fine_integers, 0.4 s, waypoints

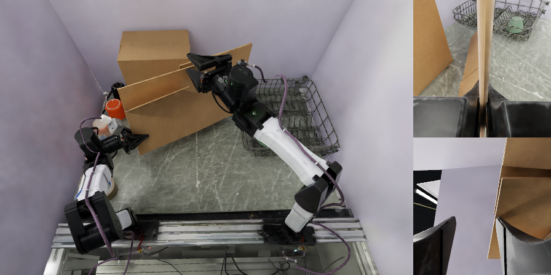R 381 67 509, 83 54 12, 7 10 -99, 55. L 300 256 238, 54 -84 1, -84 -54 -2, 3. Camera -178 9 956, 55 2 -83, 3 -100 0
38063,6747,50869,-13028,7471,-7669,5479,30029,25633,23802,16007,-8915,16362,338

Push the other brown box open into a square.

39111,7251,49610,-13031,7280,-7828,5584,29942,25560,23838,15931,-9052,16388,0
